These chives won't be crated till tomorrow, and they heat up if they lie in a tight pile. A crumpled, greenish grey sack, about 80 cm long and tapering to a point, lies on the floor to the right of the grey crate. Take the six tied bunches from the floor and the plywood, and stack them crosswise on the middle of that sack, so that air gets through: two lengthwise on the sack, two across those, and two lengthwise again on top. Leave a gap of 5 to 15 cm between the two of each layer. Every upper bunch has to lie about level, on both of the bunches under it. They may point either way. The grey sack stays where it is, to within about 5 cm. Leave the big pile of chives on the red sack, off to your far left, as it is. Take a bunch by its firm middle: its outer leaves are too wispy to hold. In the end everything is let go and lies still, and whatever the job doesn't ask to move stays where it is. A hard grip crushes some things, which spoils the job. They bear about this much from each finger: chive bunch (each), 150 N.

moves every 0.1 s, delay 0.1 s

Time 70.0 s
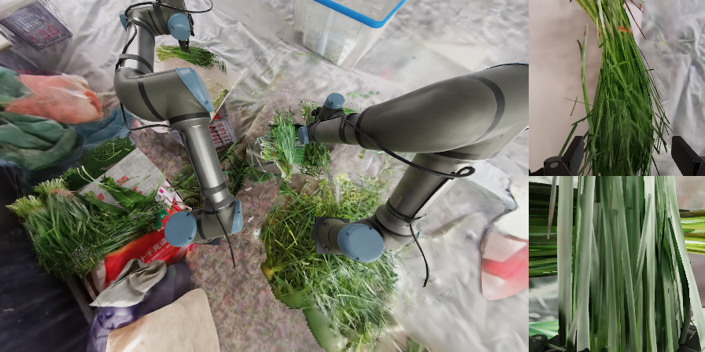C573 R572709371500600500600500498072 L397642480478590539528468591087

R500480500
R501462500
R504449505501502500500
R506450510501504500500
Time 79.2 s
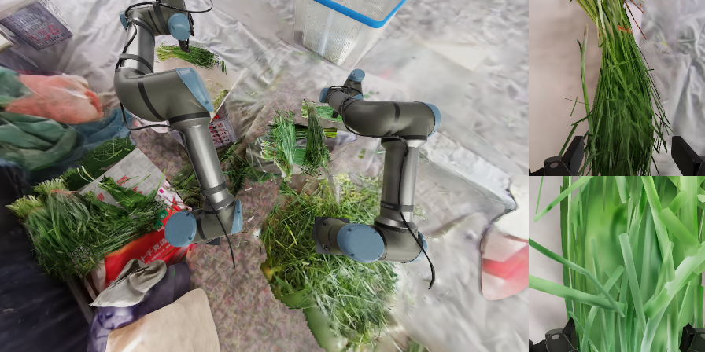C573 R620734437500600499484499401078 L397642480478590538528468591087

R500493500501500500460
R500492501501500500460
R500491502501500500460
R502472510500500500460
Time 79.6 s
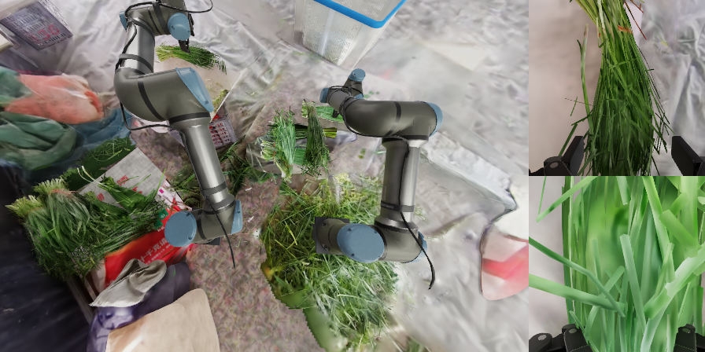C573 R620734436500600499484499401067 L397642480478590538528468591087

R504453517
R504437520
R503436516
R500436510
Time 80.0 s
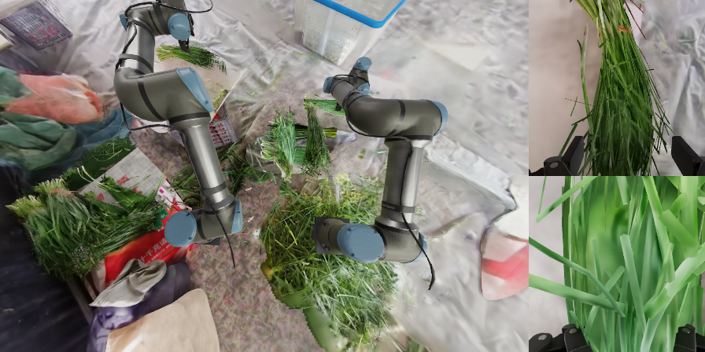C573 R621719441500600499484499401067 L397642480478590538528468591087

R499435507
R495436501
R491435499
R482439492
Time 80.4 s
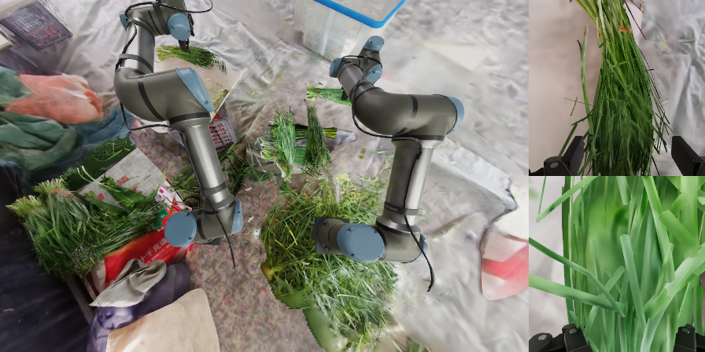C573 R621701442500600499484499401067 L397642480478590538528468591087

R476444486
R469448481
R468449480
R479466487
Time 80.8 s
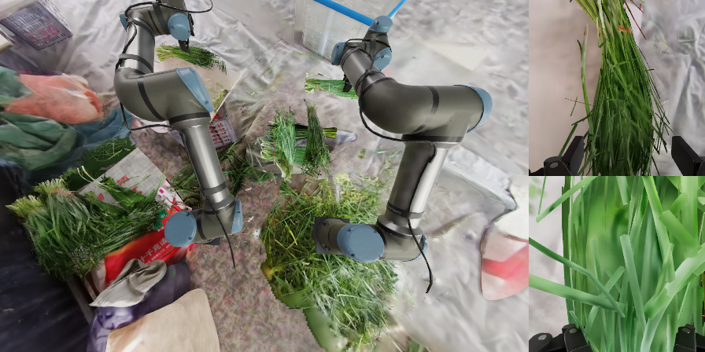C573 R614681438500600499484499401067 L397642480478590538528468591087

R491483494
R499496501
R500497501
R500497501
R500497501
R500498500
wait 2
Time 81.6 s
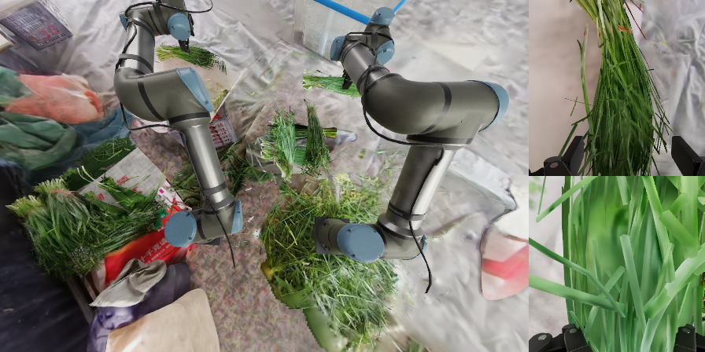C573 R609673435500600499484499401067 L397642480478590538528468591087

hold
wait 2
R494501498
R480504493
R460508484500498500490
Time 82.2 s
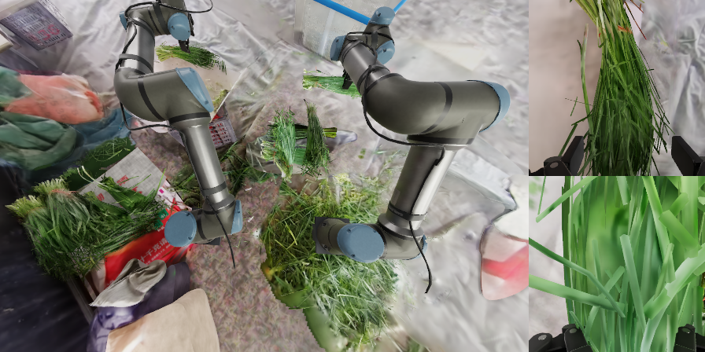C573 R607673434500600499484499401067 L397642480478590538528468591087

R441511473500496500490
R429514462500494500490
R424516452500494500490
R426517443500494500490
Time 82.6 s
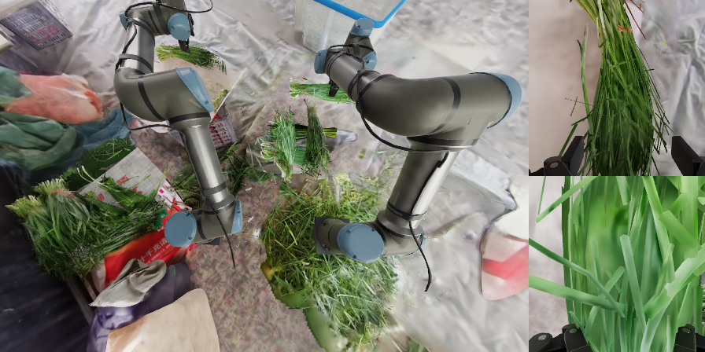C573 R587677424500600499489499401067 L397642480478590538528468591087

R431517438500494500490
R440516437500495500490
R452514442500495500490
R466511451500496500490
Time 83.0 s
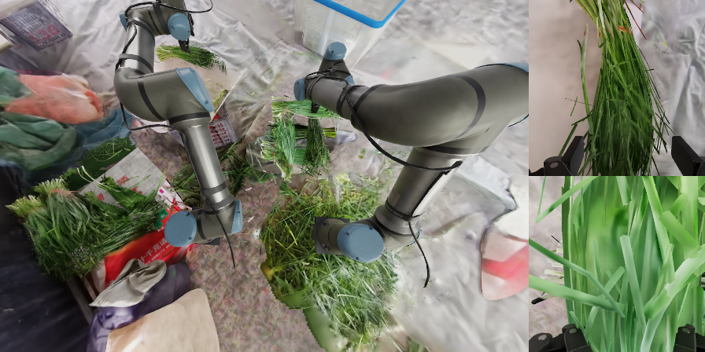C573 R563683403500600499496499400067 L397642480478590538528468591087

R480507469
R491503486
R497501497
hold
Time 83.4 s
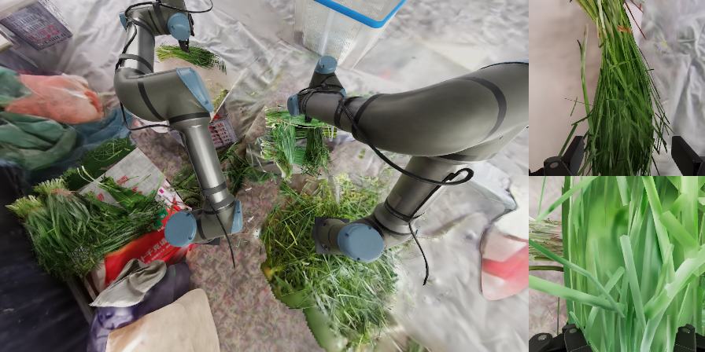C573 R555686392500600500499500400067 L397642480478590538528468591087

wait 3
R501505500
R501509500
R501512500
R501512499
R501511499
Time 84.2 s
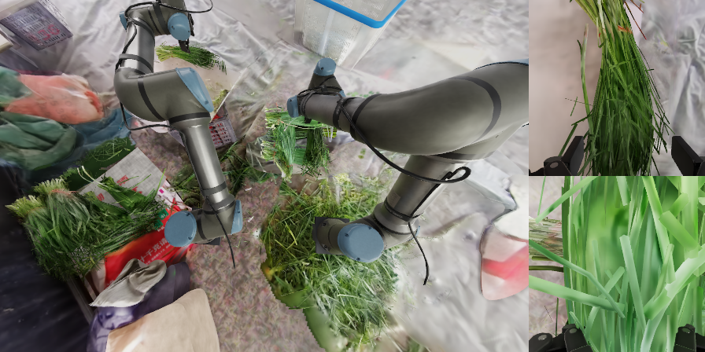C573 R555687392500600500499500400067 L397642480478590538528468591087

R501510499
R501509500
R501508500
R501508500
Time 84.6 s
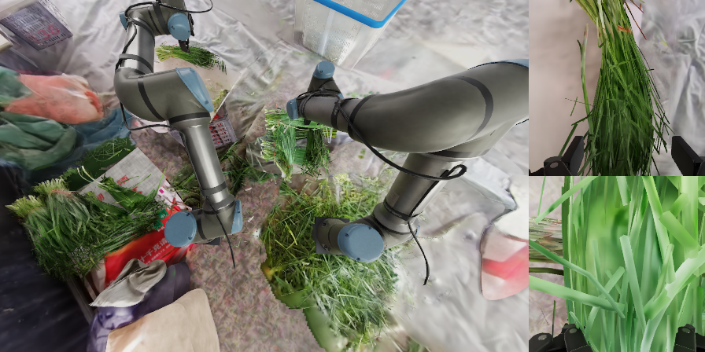C573 R555690392500600500499500400067 L397642480478590538528468591087

R500507500
R501507499
R501506499
R501506499
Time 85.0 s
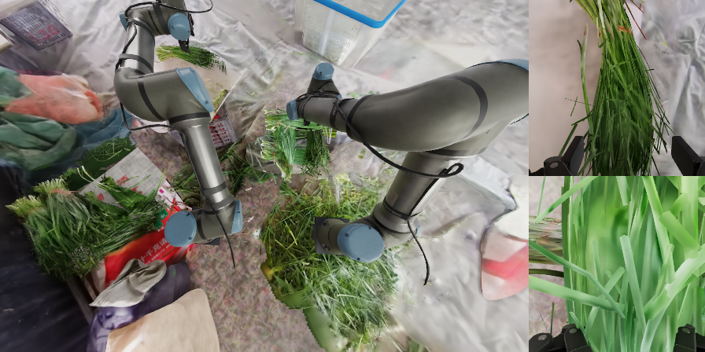C573 R555692392500600500499500400067 L397642480478590538528468591087

R500506500
R500506499
R501505499
R501505499
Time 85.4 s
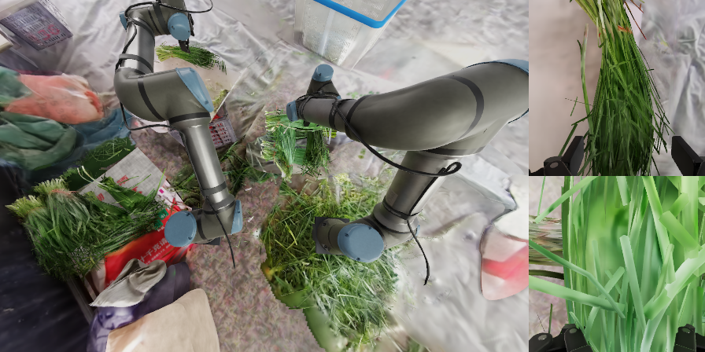C573 R555694392500600500499500400067 L397642480478590538528468591087

R501505500
R500506500
R500505500
R501505499
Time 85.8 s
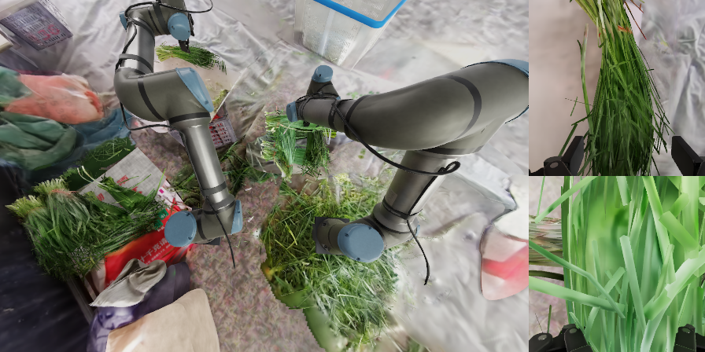C573 R555695392500600500499500400067 L397642480478590538528468591087

R501505499
R501505499
R501505499
R501504499
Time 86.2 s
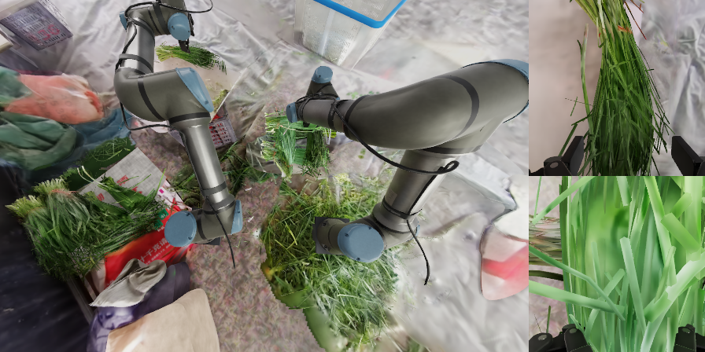C573 R555695392500600500499500400067 L397642480478590538528468591087

R501504499
R501503499
R501503499
R501502499
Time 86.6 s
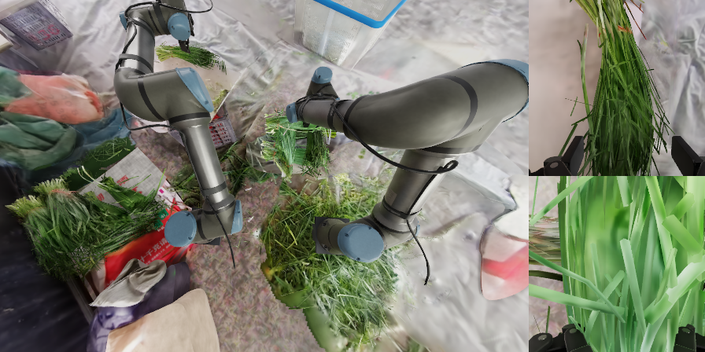C573 R555696392500600500499500400067 L397642480478590538528468591087

hold
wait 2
R500500500500500500521
R500500500501500500521
R500499500501500500521
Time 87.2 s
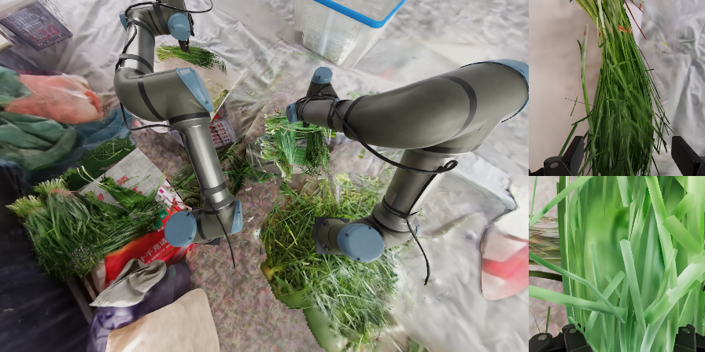C573 R556696392500600500499500400071 L397642480478590538528468591087

R499498501501500500514
R499479501
R499461500
R504447498
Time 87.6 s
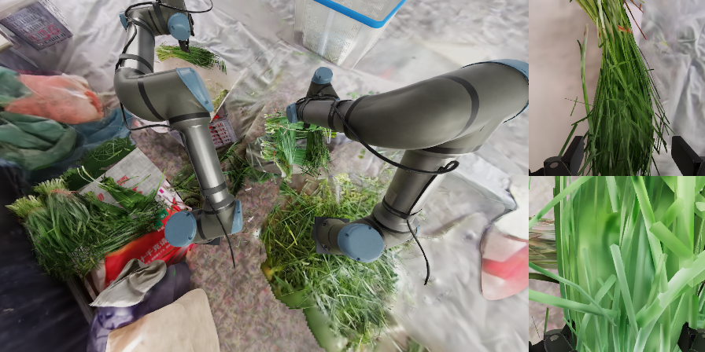C573 R556694392500600500499500400087 L397642480478590538528468591087

R508448495
R516451491
R520454487
R524457484
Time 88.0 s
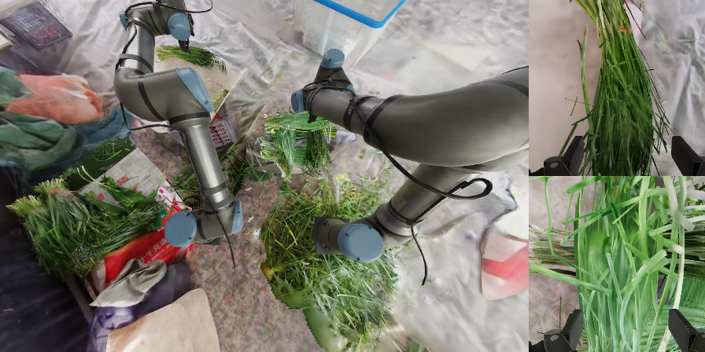C573 R560676389500600500499500400087 L397642480478590538528468591087

R525458483
R516472489
R507487495
hold
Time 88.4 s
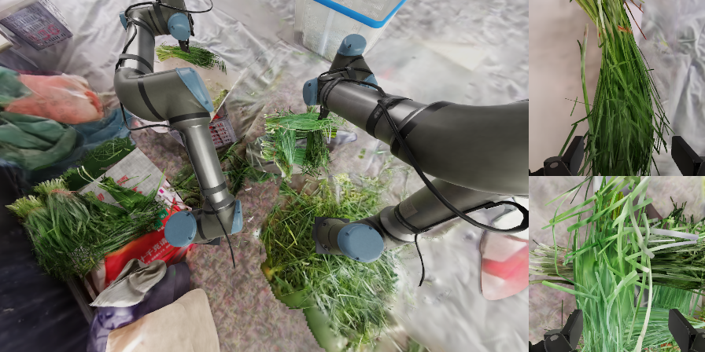C573 R567664384500600500498500400087 L397642480478590538528468591087

hold
R499498501
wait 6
R513495498
R546482491
R592465476
R630450455
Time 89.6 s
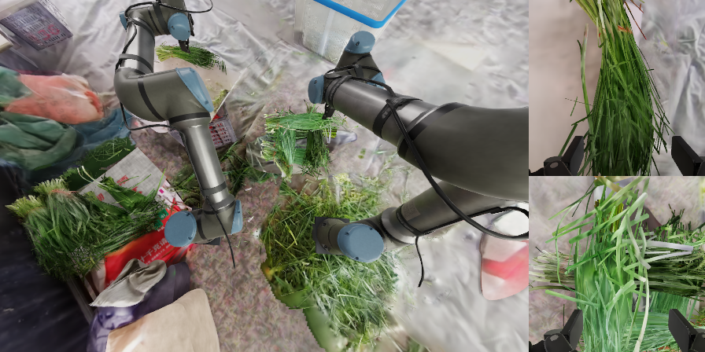C573 R576660382500600501499501400087 L397642480478590538528468591087

R593465464
R599461448
R604458427
R593462433
